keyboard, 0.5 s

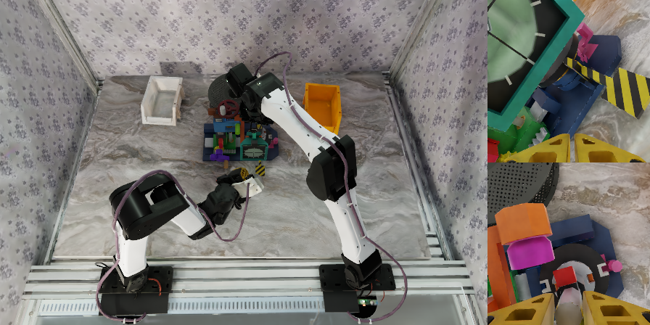R 35 783 605, 9 89 44, 98 1 -22, 15. L -14 879 465, 40 27 88, 56 69 -47, 0. Camera 947, -1 87 49, 100 1 0

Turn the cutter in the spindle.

R> d1 w1 x5
